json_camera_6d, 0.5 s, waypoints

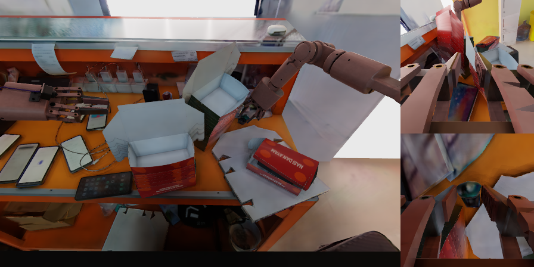R 191 -71 798, -29 46 84, 65 73 -18, 36. L -250 -70 485, 93 1 36, 16 89 -44, 22. Base. Head 0 46. Camera 575, 0 -69 -72
{"right": {"position": [0.191, -0.071, 0.798], "rotation": [0.700, -0.495, 0.515, 0.654, 0.734, -0.183], "gripper": 0.036}, "left": {"position": [-0.250, -0.070, 0.485], "rotation": [0.322, -0.464, -0.826, 0.158, 0.886, -0.436], "gripper": 0.022}, "base": [0.000, 0.000, 0.000], "head": [-0.001, 0.798]}

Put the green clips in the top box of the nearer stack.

{"right": {"position": [0.246, -0.142, 0.654], "rotation": [0.672, -0.517, 0.530, 0.680, 0.715, -0.165], "gripper": 0.000}, "left": {"position": [-0.250, -0.070, 0.485], "rotation": [0.322, -0.464, -0.826, 0.157, 0.886, -0.436], "gripper": 0.023}, "base": [0.000, 0.000, 0.001], "head": [0.000, 0.797]}
